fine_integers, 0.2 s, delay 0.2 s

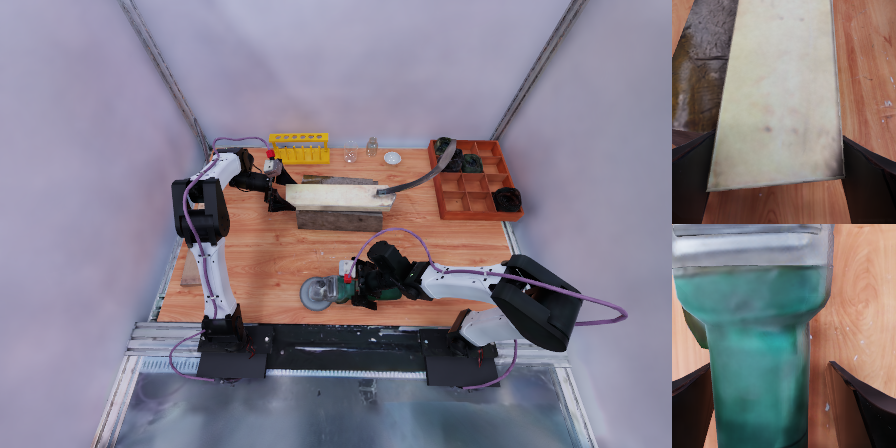R 142 -27 29, 2 75 -67, 100 -1 3, 78. L 424 171 117, -1 -96 -29, -100 0 1, 85. Camera -116 13 857, 51 2 -86, 2 -100 -2
14158,-2685,2943,-17251,-17374,-8012,7811,42416,17119,11690,14213,-14185,10478,8452

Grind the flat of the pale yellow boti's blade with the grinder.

13701,-2734,3524,-17143,-17251,-7800,2193,42509,17217,11520,14256,-14380,10437,4353
